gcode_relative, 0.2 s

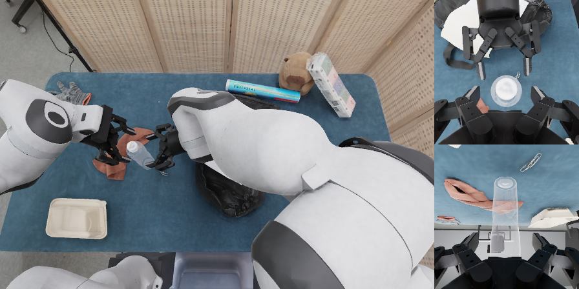R 391 231 126, -12 86 -50, -99 -14 0, 85. L 387 274 174, 2 -50 -87, -100 -4 0, 80. Camera 148 -8 853, 36 2 -93, 6 -100 0

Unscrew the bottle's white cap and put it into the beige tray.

T1 G91 G1 X-1.0 Y10.8 Z-5.7
T2 G91 G1 X0.4 Y-1.6 Z2.5 A7.7 B0.0 C0.2 S79.8
